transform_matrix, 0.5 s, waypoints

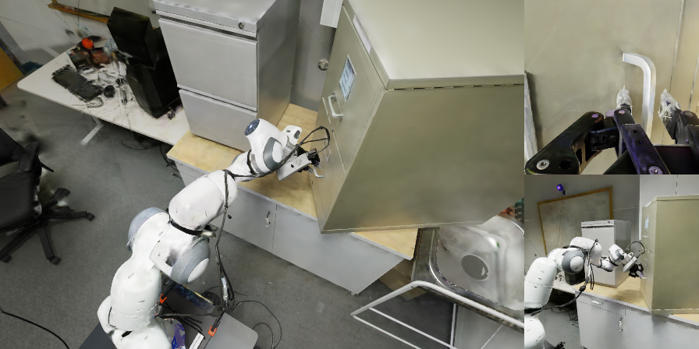R 774 -216 222, 39 -60 -70, -39 59 -71, 28. Camera 108 -355 1104, 50 28 -82, 50 -87 0
matrix: -0.837 -0.386 0.389 0.774 -0.548 0.586 -0.598 -0.216 0.003 -0.713 -0.701 0.222; gripper: 0.028

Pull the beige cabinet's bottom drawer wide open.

matrix: -0.836 -0.386 0.389 0.757 -0.548 0.590 -0.592 -0.189 -0.001 -0.709 -0.705 0.222; gripper: 0.000
